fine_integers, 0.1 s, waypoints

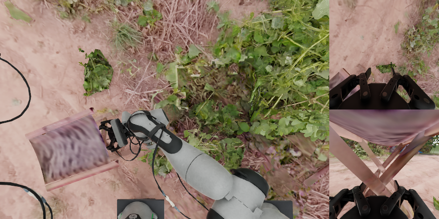R 365 487 157, -33 93 -17, 94 34 2, 89. L 642 685 493, 24 10 -97, 92 -36 19, 70. Camera 487 145 1055, 3 3 -100, -1 -100 -3
36546,48689,15714,-10405,-15076,-8961,8950,64226,68520,49297,25155,17489,3912,6990

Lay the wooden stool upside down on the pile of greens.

36571,48355,15812,-10394,-15136,-8913,8960,64168,68499,49261,25254,17374,4000,6966
